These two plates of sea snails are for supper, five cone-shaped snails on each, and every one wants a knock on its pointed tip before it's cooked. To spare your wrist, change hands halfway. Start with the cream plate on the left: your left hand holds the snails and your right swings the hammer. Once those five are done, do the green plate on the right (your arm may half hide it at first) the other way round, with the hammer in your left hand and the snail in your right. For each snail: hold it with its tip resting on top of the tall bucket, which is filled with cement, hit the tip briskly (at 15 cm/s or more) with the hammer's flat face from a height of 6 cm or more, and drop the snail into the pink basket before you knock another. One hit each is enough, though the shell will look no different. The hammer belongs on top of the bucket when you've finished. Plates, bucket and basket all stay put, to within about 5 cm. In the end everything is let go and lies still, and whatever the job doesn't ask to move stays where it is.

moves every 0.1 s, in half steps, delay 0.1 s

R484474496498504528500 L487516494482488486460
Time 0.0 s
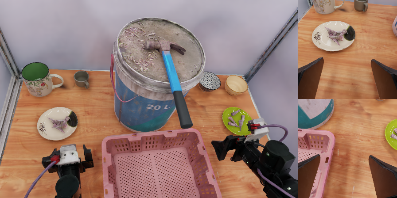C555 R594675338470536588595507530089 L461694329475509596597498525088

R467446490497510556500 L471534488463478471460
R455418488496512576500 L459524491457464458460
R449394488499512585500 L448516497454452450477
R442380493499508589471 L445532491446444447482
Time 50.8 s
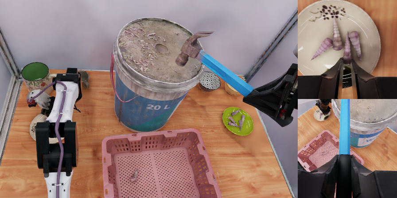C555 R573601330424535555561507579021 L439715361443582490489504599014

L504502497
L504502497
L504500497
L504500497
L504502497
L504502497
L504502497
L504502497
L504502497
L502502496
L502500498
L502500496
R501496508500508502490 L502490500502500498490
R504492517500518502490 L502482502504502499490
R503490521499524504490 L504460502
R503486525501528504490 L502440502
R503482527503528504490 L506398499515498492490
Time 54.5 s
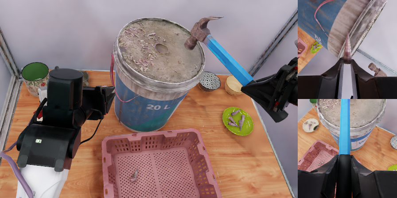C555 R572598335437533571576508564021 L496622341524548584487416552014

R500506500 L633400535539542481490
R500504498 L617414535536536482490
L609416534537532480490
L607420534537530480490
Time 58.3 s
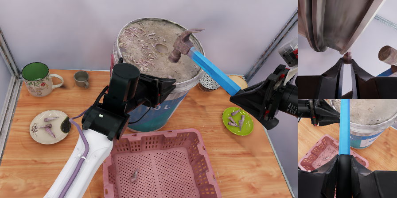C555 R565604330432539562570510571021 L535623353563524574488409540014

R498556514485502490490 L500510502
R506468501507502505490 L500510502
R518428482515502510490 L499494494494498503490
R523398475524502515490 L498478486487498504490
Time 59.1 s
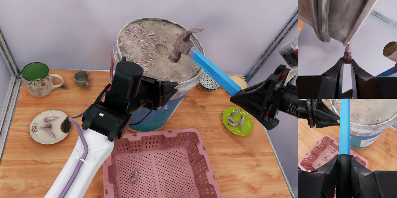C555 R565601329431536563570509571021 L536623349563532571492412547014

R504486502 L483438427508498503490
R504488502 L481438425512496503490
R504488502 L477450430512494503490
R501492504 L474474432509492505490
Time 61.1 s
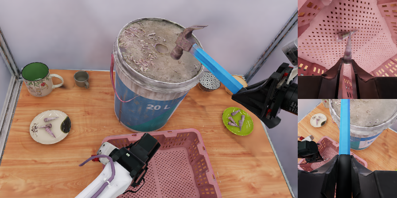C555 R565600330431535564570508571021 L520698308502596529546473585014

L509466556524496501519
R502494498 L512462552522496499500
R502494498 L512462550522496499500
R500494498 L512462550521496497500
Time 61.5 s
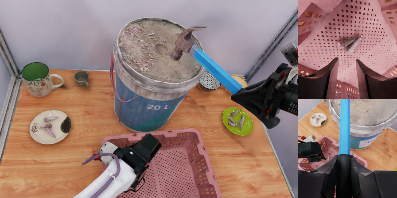C555 R565600330432535564570508571021 L519700309498595530547475584033

R500496498 L511468542518496498500
R500496500 L473458523507490507500
R500496500 L437444504496484518500
L413432499491478523500
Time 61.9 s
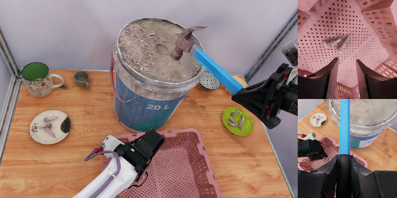C555 R566600330432535564570508571021 L520694315498593538546467583033

L396428497487472527500
L388440496486470529500
L383448497484468528500
L366468511484460532494
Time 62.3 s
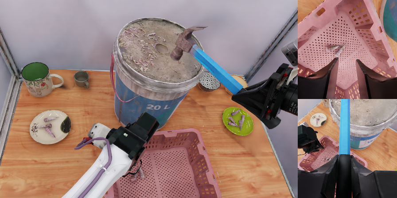C555 R566600330431535564570508571021 L509681320486592537539471587033

L350484525484454534494
L338512538481448536495
L337528542482448534500
L341542544480450532500
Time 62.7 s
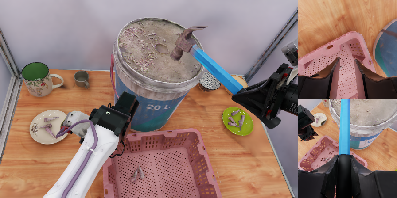C555 R566600330431535564570508571021 L488677327466590528521478595028

L347548547480454532500
L353550550478458529500
L356552552476460531500
L360556555474466531500
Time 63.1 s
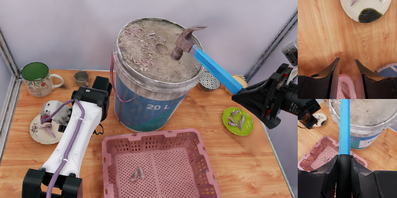C555 R566600330431535564570508571021 L466685339449585512501487599028

L364558555472470531500
L374562557470476530500
L382564556468480530500
L409562537468488528500
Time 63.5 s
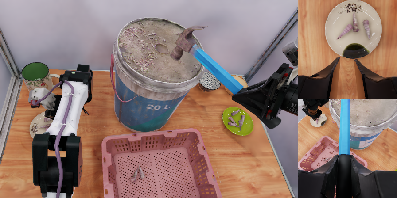C555 R566600330431535564570508571021 L446695354437578496487494599028

L432562516468492526500
L460548483471496519500
L475532475480498512500
L484514468485498508500
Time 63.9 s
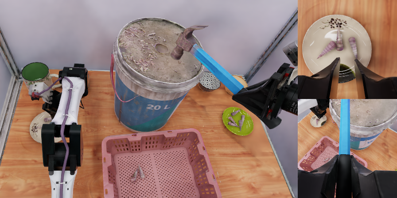C555 R566600330431534564570508571021 L437706362430571488484501599028

L486508470487496504500
L489500476491496505500
L489498478492496503500
L489496478492496503500
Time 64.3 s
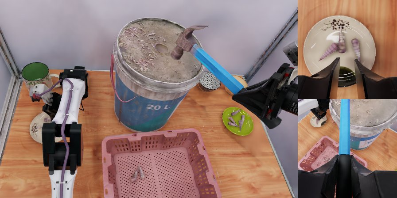C555 R566600330431534564570508571021 L437707360429569486485504599028

L489498478492496503500
L491498479494496503500
L490498483496496501500
L494500487
L497500490
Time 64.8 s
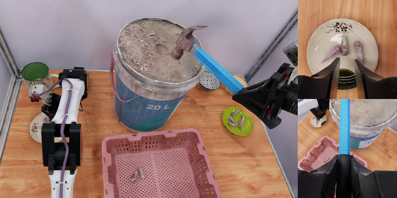C555 R566600330431534564570508571021 L436707359428568484483506598028

L501498494
L502496498
L502494500
L502492502
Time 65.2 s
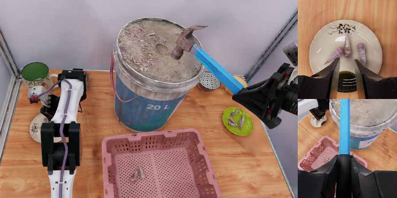C555 R566600330431534564570508571021 L435708357429568482482508598028

L502494502
L501492504
L501490504
L501492504
L501492504
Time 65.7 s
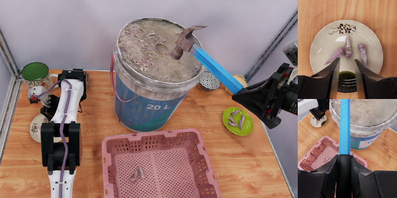C555 R566600330431535564570508571021 L435708357429568482482508598028

L501496504
L501502504
L501504504
L501504504
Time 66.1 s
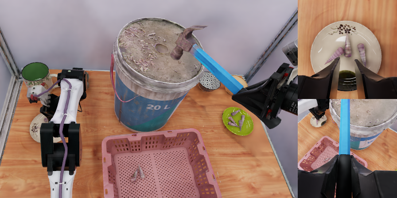C555 R565600330431535564570508571021 L435707357429568483482507598028

L504506502501502494500
L506510503503504488500
L508514501506504483500
L508514497507504477500
L506508503506502481500
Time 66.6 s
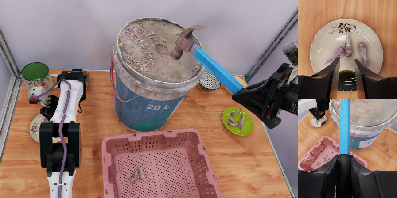C555 R565600330431535564570508571021 L436708357430570484484507598028

L505506507506502485500
L507508507503502488500
L510510503501502490500
L508510501499500492500
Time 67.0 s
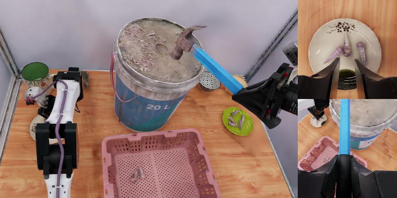C555 R565600330431535564570508571021 L435708357433573486484504599028

L508508499499500492500
L506516499499500494500
L504526499
L500532498
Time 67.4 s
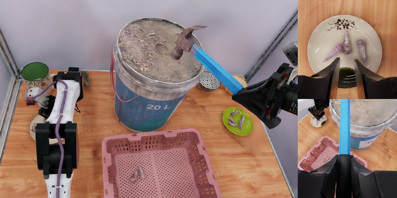C555 R565600330431535564570508571021 L436709358435575487485504599028

L498534498
L498528502
L498524504
L498518502
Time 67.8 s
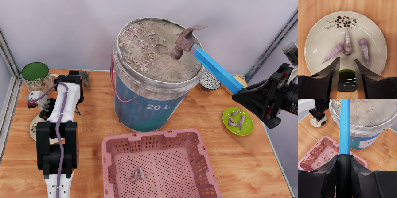C555 R565600330431535564570508571021 L437713357435575486485505599028

L498516500
L492512497
L488510498
L484510496
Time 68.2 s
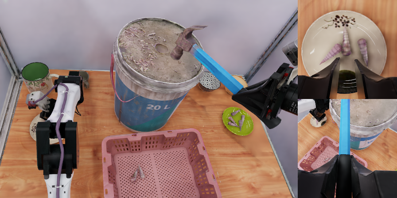C555 R565600330431535564570508571021 L437714358435575487485504599028

L482508496
L483508494
L484506496
L484504496
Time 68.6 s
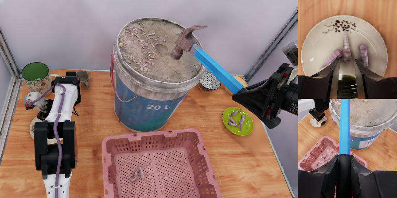C555 R565600330431535564570508571021 L434715357436575486485505599028

L484500498
L488500498
L490500499
L494500499
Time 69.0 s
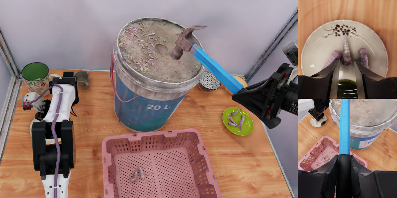C555 R565600330431535564570508571021 L433715357436575486485505599028

hold
L496500498500500500490
L496500499500500500490
L496500498500500500493
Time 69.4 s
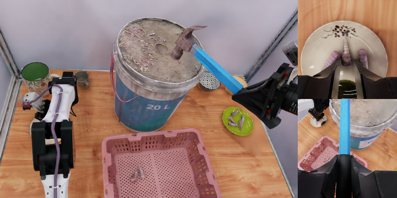C555 R565600330431535564570508571021 L432715357436575486485505599022

hold
hold
hold
L500500500500500500482
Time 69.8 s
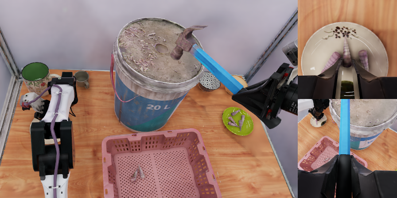C555 R565600330431535564570508571021 L432715356436575486485505599018

L500500500500500500482
L500500500500500500487
L500500500500500500487
L500500500500500500487
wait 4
R515498506500504500490 L500490502502500500490
R533498512500508500490 L499480504506500501490
R542496515502510498490 L499458504
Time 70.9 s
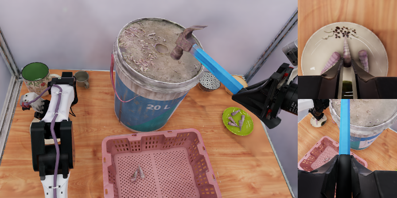C555 R566600330431535564570508571021 L432715357436575486485505599014

R554494519504514499490 L499438504
R555490515504514499490 L506404501517496496490
R553488509504514499490 L510374499530494490490
R538488499504508499490 L525344493553494480490
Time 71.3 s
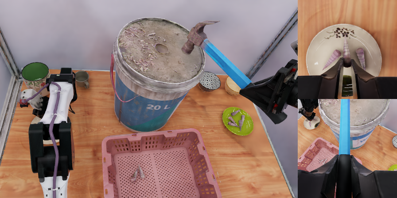C555 R572600335437534569575508565021 L432707357436576490485501599014

R526490489 L536328488570492475490
R514492484 L553338480576496469490
R510494481 L564350492583500468490
R510494483 L577368494581508468490
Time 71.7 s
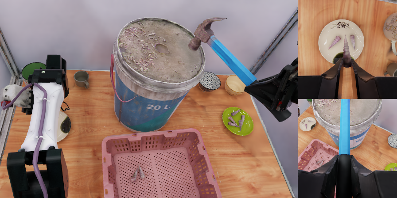C555 R575599336438534571577507563021 L437679351444582514481472594014

R512494483 L587376495577512467490
R510494483 L597376498574520469490
R510496485 L605370501574524469490
R507498489 L616374505570532471490
